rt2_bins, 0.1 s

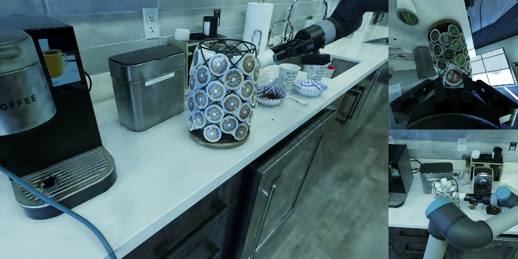R 563 57 231, 6 95 -30, -96 14 25, 45. Camera 72 569 402, 74 -39 -54, -45 -89 2

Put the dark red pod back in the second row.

0 129 130 127 127 128 129 240
